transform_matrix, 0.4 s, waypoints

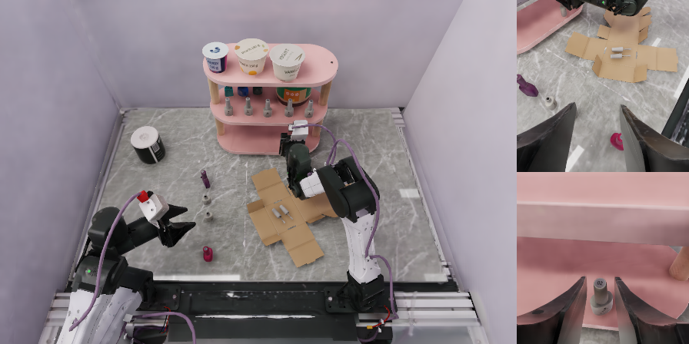R 528 -119 101, 100 9 -1, 9 -100 -1, 31. L 156 166 226, 58 -80 -16, -81 -59 1, 47. Camera -187 -25 966, 54 1 -84, 1 -100 0
right matrix: 0.016 0.087 0.996 0.528 -0.013 -0.996 0.088 -0.119 1.000 -0.014 -0.015 0.101; gripper: 0.031
left matrix: 0.108 -0.806 0.582 0.156 -0.125 -0.592 -0.796 0.166 0.986 0.013 -0.165 0.226; gripper: 0.047

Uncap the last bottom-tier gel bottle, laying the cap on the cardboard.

right matrix: 0.018 0.111 0.994 0.530 -0.008 -0.994 0.111 -0.116 1.000 -0.010 -0.017 0.091
left matrix: 0.108 -0.805 0.583 0.156 -0.125 -0.593 -0.796 0.166 0.986 0.013 -0.165 0.226
